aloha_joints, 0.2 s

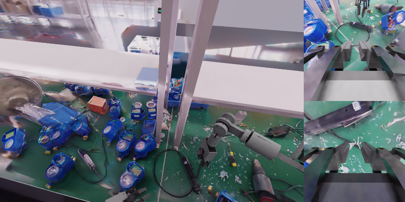R joints 127 -66 -130 -76 45 88 -43, 471 -309 71, 0 0 -100, 100 -3 0, 30. L joints 85 83 -3 -99 43 59 -70, 277 24 175, 47 -60 -64, -79 -62 1, 17. Torso joints 88. Base. Camera 106 -2 954, 71 -1 -71, 0 -100 1
[1.480, 1.442, -0.050, -1.736, 0.745, 1.024, -1.215, 0.23, 2.215, -1.154, -2.262, -1.318, 0.789, 1.528, -0.744, 0.41, 0.088, 0.000, 0.000, 0.000]

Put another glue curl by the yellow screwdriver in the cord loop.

[1.480, 1.442, -0.050, -1.736, 0.745, 1.024, -1.215, 0.25, 2.252, -1.227, -2.275, -1.291, 0.750, 1.553, -0.686, 0.38, 0.088, 0.000, 0.000, 0.000]
